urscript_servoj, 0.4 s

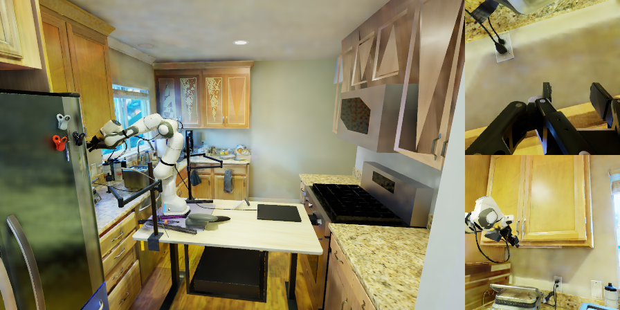R joints -8 -23 12 -136 0 165 23, 604 51 464, 78 0 -62, 18 96 23, 42. Camera -694 1546 772, 12 -97 -20, -99 -12 0
servoj([-0.1362, -0.4079, 0.2120, -2.3786, -0.0087, 2.8881, 0.3993])
rq_move(127)

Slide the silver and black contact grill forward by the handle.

servoj([-0.2781, -0.3117, 0.3637, -2.3612, -0.0113, 2.7708, 0.7646])
rq_move(128)
